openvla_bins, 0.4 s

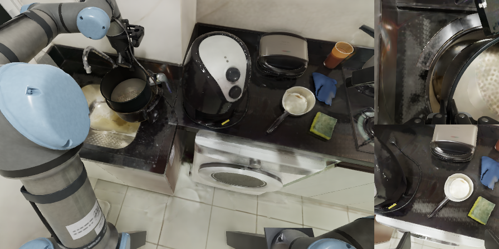R 400 -94 438, -1 -2 100, 100 -2 1, 88. L -233 -241 827, 10 53 84, -16 84 -51, 8. Camera 773, 0 -45 -89

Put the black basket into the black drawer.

128 128 128 128 128 128 255 128 134 140 128 128 128 1
